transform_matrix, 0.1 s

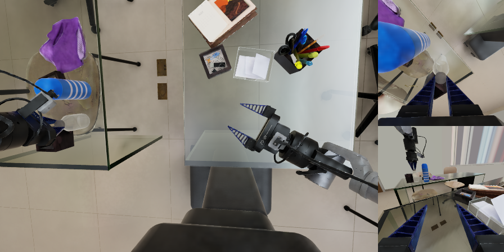R 245 -31 71, 47 88 1, 88 -47 -1, 75. L 233 512 143, 0 0 -100, -67 -74 0, 28. Camera 306 -1 757, -13 17 -98, -3 -99 -16
right matrix: 0.002 0.882 0.470 0.245 -0.008 -0.470 0.882 -0.031 1.000 -0.006 0.006 0.071; gripper: 0.075
left matrix: 0.738 -0.675 -0.002 0.233 -0.675 -0.738 0.002 0.512 -0.003 0.000 -1.000 0.143; gripper: 0.028

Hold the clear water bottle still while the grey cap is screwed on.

right matrix: 0.002 0.883 0.470 0.245 -0.008 -0.470 0.883 -0.031 1.000 -0.006 0.006 0.071; gripper: 0.076
left matrix: 0.738 -0.674 0.002 0.234 -0.674 -0.738 0.003 0.512 0.000 -0.004 -1.000 0.143; gripper: 0.000
